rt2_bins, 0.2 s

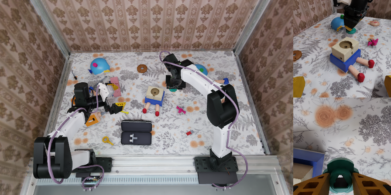R 393 -120 107, 26 1 -97, -6 -100 -2, 25. L 296 159 183, 42 -86 -27, -90 -44 -1, 93. Camera -154 6 958, 49 2 -87, 0 -100 -3

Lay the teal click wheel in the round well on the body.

0 125 156 144 130 125 117 255 128 128 128 128 128 128 0
